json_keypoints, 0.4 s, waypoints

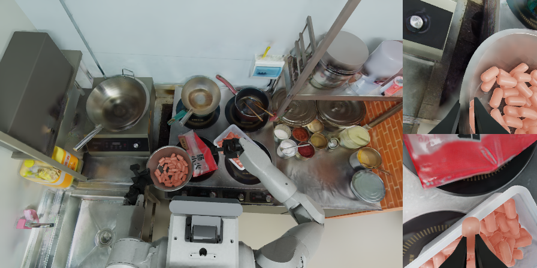R 529 -109 134, 14 22 -96, 97 18 18, 8. L 404 312 96, 80 -7 -60, 18 -92 34, 13. Camera 76 18 1408, 40 1 -92, 6 -100 2
{"right": {"points": [512.0, -135.6, 249.5, 515.7, -111.2, 131.3, 542.7, -106.3, 136.4]}, "left": {"points": [309.0, 321.0, 168.7, 407.4, 297.0, 102.2, 401.5, 327.6, 90.8]}}

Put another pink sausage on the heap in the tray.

{"right": {"points": [540.6, -205.0, 206.7, 544.4, -182.1, 88.3, 569.7, -177.6, 92.8]}, "left": {"points": [309.0, 319.4, 167.9, 406.7, 297.2, 100.3, 401.8, 323.2, 90.6]}}
